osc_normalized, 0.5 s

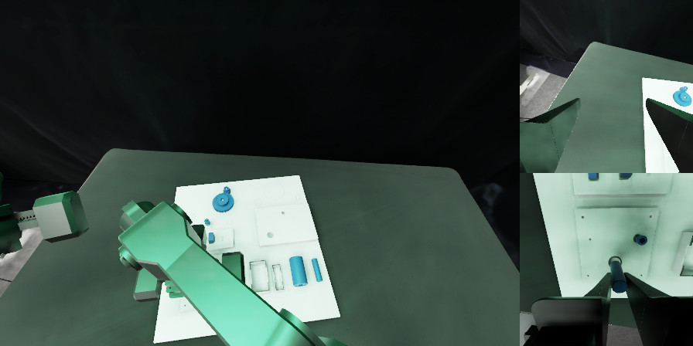R 243 120 66, -2 0 -100, 20 -98 -1, 13. L 294 355 240, 69 25 -68, 34 -94 0, 78. Camera 151 -14 558, 63 6 -78, 9 -100 -1

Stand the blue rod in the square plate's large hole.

[-0.002, -0.005, -0.054, -0.003, 0.002, 0.000, 1.00, 0.000, 0.000, 0.000, 0.000, 0.000, 0.000, -0.85]
